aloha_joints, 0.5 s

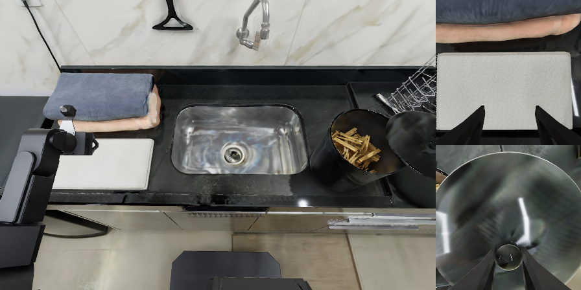R joints -84 77 87 -83 -90 -15 76, 433 -531 427, 19 -2 -98, -14 -99 -1, 29. L joints 20 -51 -8 88 51 4 -77, 454 468 315, 42 1 -91, 1 -100 0, 59. Camera 132 35 931, 47 2 -88, 2 -100 -1
[0.344, -0.888, -0.147, 1.541, 0.896, 0.068, -1.352, 0.59, -1.467, 1.338, 1.521, -1.452, -1.573, -0.265, 1.329, 0.29]

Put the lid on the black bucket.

[0.344, -0.888, -0.147, 1.541, 0.896, 0.068, -1.352, 0.59, -1.552, 1.284, 1.608, -1.593, -1.586, -0.355, 1.307, 0.00]
